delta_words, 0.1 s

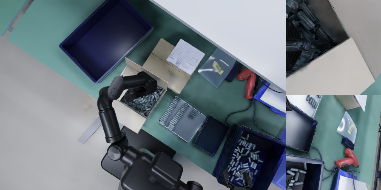R 574 1223 -396, 14 59 79, 98 0 -18, 108. L -95 1447 72, -38 92 -5, -39 -10 92, 18. Camera 1513, 0 100 5, 100 0 0

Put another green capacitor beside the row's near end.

L left 2 down 3 tipaway 0 close 1
